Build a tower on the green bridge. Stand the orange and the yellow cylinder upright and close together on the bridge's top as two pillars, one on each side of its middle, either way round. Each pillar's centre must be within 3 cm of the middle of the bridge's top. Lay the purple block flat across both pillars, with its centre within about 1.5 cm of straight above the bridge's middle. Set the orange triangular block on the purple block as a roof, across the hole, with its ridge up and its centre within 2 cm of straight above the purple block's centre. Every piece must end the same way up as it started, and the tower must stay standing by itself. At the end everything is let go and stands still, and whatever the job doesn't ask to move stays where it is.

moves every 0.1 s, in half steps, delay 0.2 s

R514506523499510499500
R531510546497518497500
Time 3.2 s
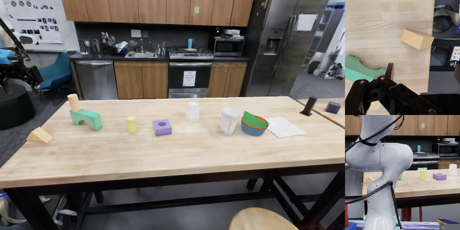C530 R368570390495600505400495493088e384480270

R557518586497532497500
R578524620496544496500
R589530644496550496500
R591534653494552495500
R581532644493548496500
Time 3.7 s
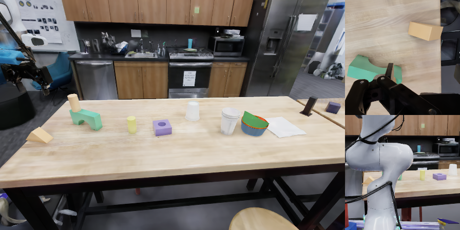C530 R375572398496600505400496508088e384480278

R571528630493544496500
R554518604493534496500
R543510581493526496500
R527500551493516496500
R517494529494510498500
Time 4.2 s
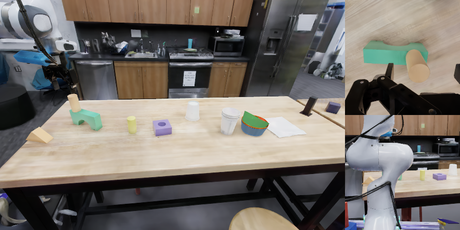C530 R388578420498600503406497534088e386483300

R512490513496506496500
R510490506496504496500
R510490501496504496500
R508492500496504496500
R507494501
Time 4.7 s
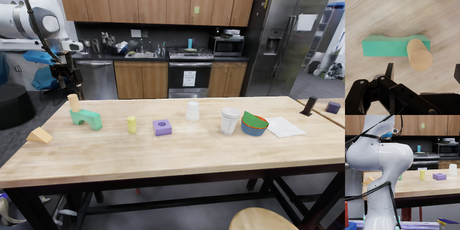C530 R390579424499600502408498538088e387485306

R504498504
hold
hold
hold
hold
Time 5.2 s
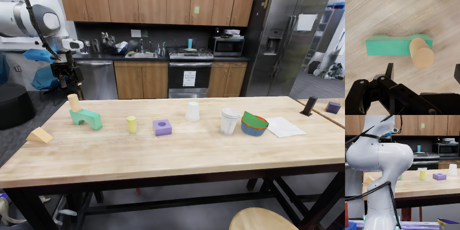C530 R391578425500600500408500540088e387485307

hold
hold
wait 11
R494528498501498501480
R490560496501498501480
R491576498501500501482
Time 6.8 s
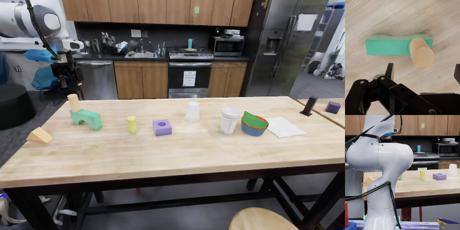C530 R391578425500600500408501540087e387485308

R493584502501500501493
R496564507
R498544509
R498524509
R498514509
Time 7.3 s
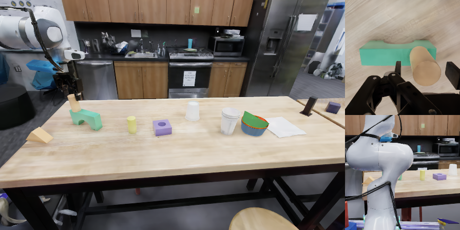C530 R390588423500600498408501539068e387486310

R498510509
R498510509
R498510509506500500460
R498510506504500501460
R497508503503500500460
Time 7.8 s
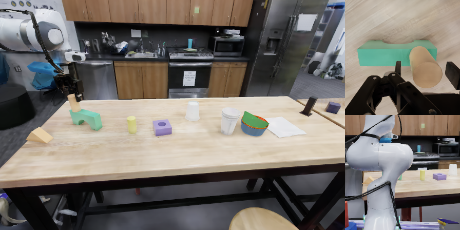C530 R390589424500600499408501539067e387486310

R499504501500500500460
R499502501500500500460
R499500501500500500465
R499500501500500500465
R499500501500500500465
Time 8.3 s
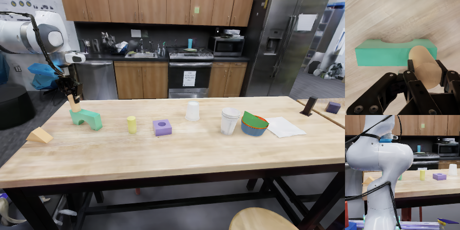C530 R390591424500600500408500539036e387486310

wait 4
R501482501
R501464499
R501464499
R501468496
R501476490
R501482487
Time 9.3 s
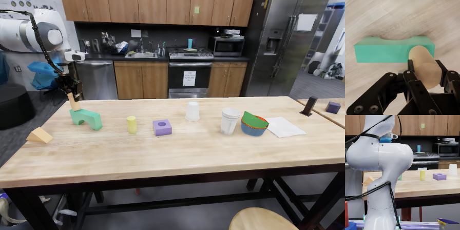C530 R389589426500600502408499539036e387486310

R501484487
R502484486
R501486487
R500490492
R500494494
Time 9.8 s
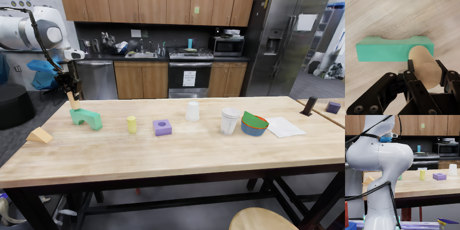C530 R389587425500600501408500539036e387486310

hold
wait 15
R513504501
R525506499500496500490
R531514498
R531520498
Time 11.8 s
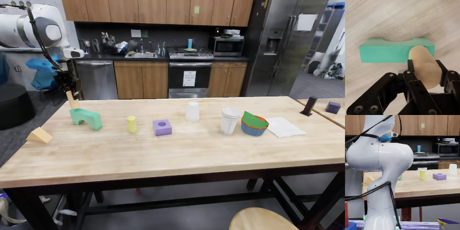C530 R390586424500600500408500539036e387486309

R523522502
R514520505
R507514507
R505508510
R505502510504496501490
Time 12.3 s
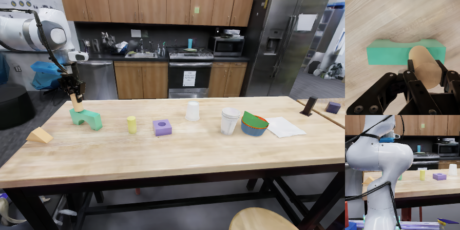C530 R394589423500600498408501539036e388486310

R505500510504496501490
R505500510504496501490
R505500510504496501490
R505500507
R502502504
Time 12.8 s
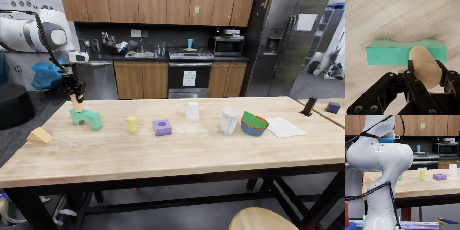C530 R394590423500600498408501539036e388486310

hold
hold
hold
hold
hold
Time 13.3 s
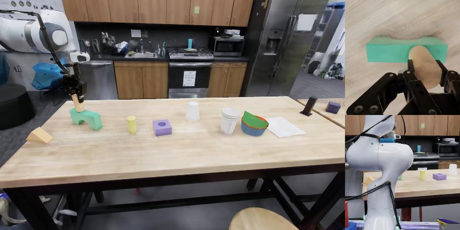C530 R395590424500600500407500537036e388486310

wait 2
R501502499
R503504500
R500504500500502500533
R500504500500502500533
R500502500500500500533
R500502500500500500524
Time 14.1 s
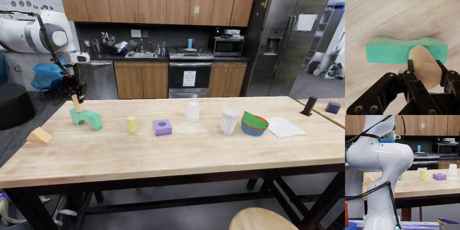C530 R394590424500600500407500538040e388486310

R500500500500500500515
R500500500500500500505
hold
hold
hold
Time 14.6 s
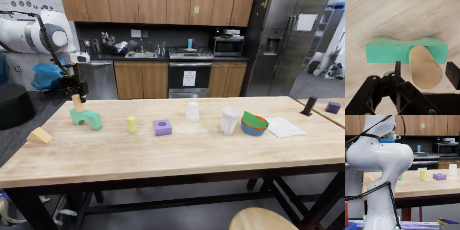C530 R394590424500600500407500538068e388486310

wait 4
R500472500
R500444500
R506396500500518500500
R509356492500534500500
R550358480497550500500
R586376469497558500500
R621448460494562500500
R638510457494562500500
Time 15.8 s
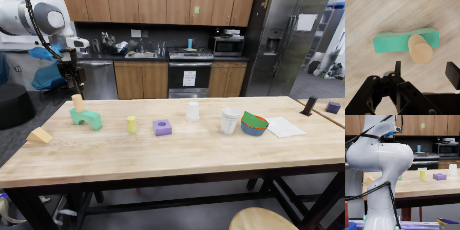C530 R398574425500600502414499551068e388484306

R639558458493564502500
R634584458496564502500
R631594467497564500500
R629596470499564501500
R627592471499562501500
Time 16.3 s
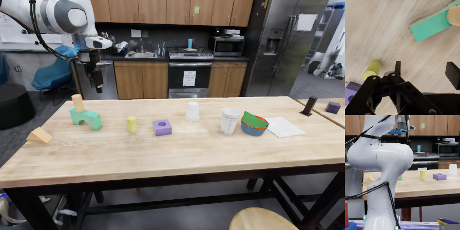C530 R424576418500600501439500579068e393484304

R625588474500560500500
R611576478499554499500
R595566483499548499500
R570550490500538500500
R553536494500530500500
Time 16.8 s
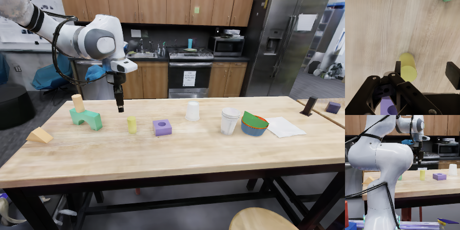C530 R448593412500600500471500596068e398487310

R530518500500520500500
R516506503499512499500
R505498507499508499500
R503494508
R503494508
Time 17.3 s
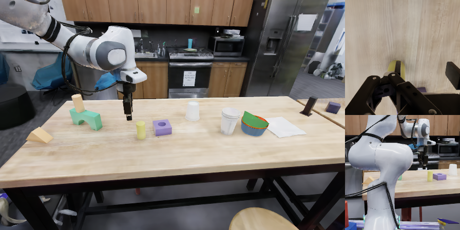C530 R456600410499600500484500599068e401489313

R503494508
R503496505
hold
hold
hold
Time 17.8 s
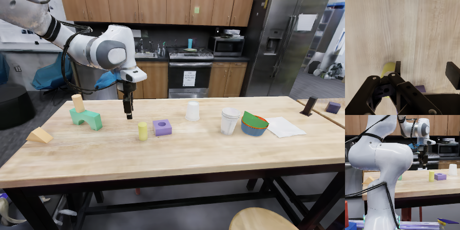C530 R456599411500600501486499599068e401489313

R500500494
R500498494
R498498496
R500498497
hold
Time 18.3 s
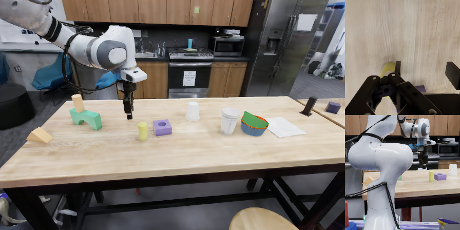C530 R456599411500600500487500599068e401490314

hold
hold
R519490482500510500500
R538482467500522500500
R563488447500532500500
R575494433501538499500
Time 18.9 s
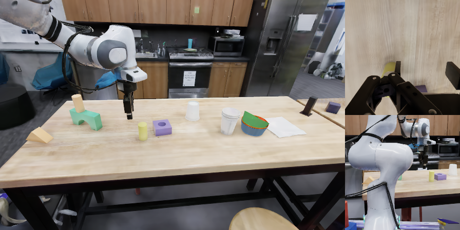C530 R458599410500600500489500599068e401490314

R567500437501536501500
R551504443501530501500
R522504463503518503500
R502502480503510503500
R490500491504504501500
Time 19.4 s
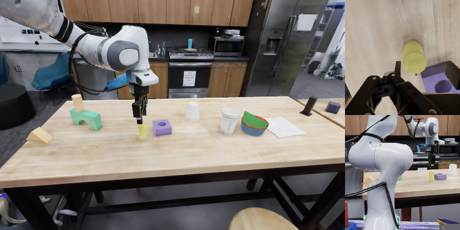C530 R471599401501600498509502600068e404489312

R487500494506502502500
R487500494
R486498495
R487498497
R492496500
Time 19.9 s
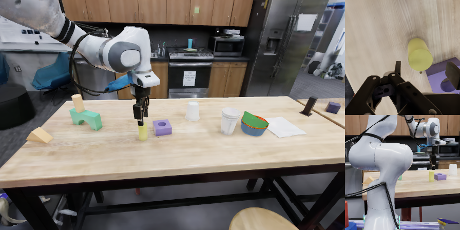C530 R472599399500600498512502599068e404489312

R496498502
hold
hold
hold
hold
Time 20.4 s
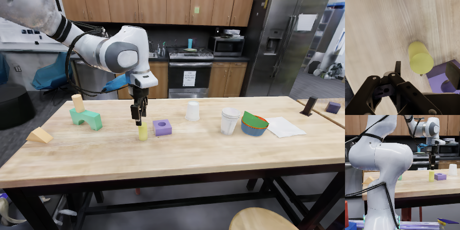C530 R470599399500600500513500599068e403488310

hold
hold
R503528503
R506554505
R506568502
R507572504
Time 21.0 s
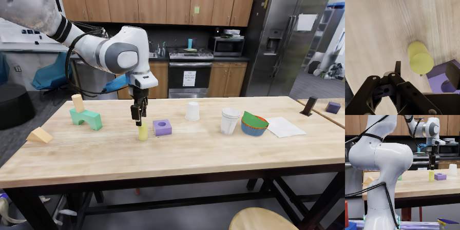C530 R470600399500600501513499599068e403488310

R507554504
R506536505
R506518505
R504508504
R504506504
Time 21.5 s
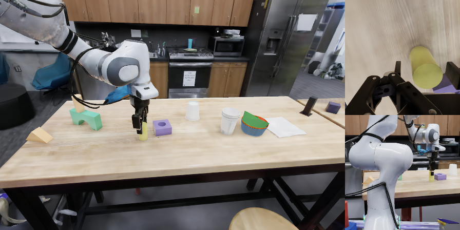C530 R471609399500600501513499599068e405490314

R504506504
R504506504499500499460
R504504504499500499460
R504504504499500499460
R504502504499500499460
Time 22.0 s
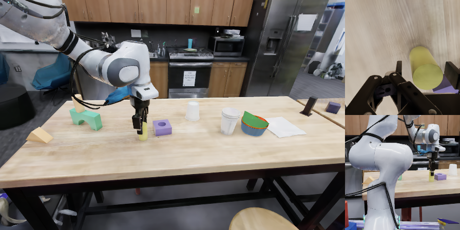C530 R471610399500600501512499599060e405491314

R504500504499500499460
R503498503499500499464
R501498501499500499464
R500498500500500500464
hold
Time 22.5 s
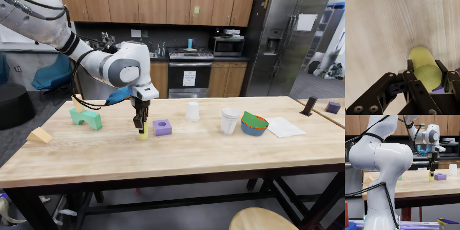C530 R471610399500600501512499599037e405491315

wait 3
R498474496
R498448496
R497448495
R495456490
R494472486
R493484483
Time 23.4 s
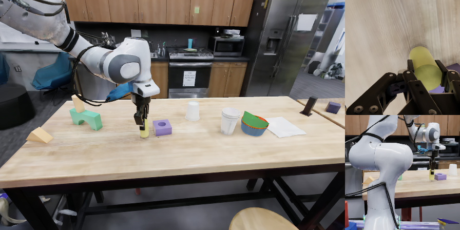C530 R472606401500600502512498599037e405491314

R493490483
R493492483
R495490485
R495492490
R495494493
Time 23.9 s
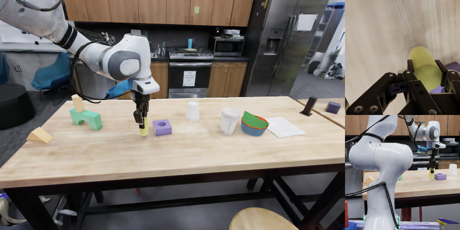C530 R472604400500600501512499599037e405490313

R496498496
R496502496
R497504497
hold
hold
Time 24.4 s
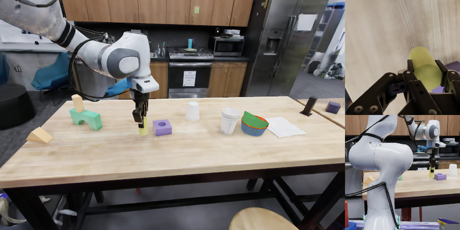C530 R471603399500600500512500599037e404489312

hold
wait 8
R478492510500504500490
R451482516500506500490
R407466530500510500490
R370452535499514501490
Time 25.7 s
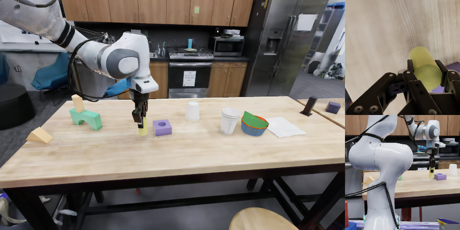C530 R470603399500600500513500599036e403489311

R342440539499516501490
R332434535497518503490
R330432531496518502490
R335434530496520502490
R343440526496518502490
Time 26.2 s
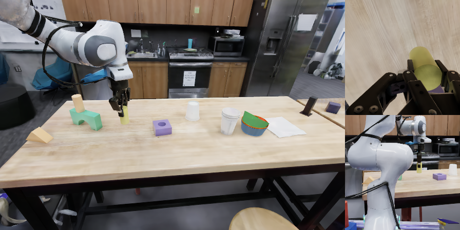C530 R446594409501600502522498598036e397486307

R351448526496518502490
R368466525495516503490
R382480524495516503490
R409508521493514502490
R432528520493512502490
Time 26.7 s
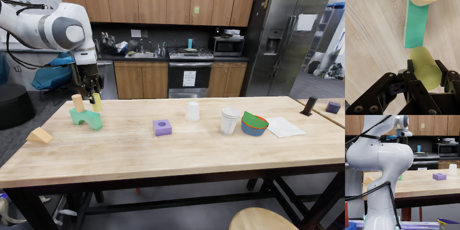C530 R417584416501600503532497595036e391483302

R458540514494508500490
R477548511494504500490
R491540510
R498528511
R499516510
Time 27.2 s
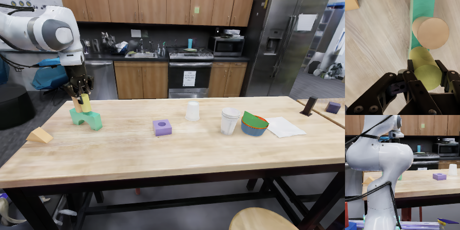C530 R405588418500600501537499593036e389484304

R499510510
R499508510
R499508510
R499508510
R499508510
R500504508
R502500507
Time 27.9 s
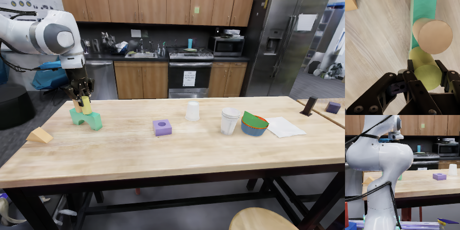C530 R405590418500600500537500593036e389484306

R502498504
R501496501
hold
hold
hold
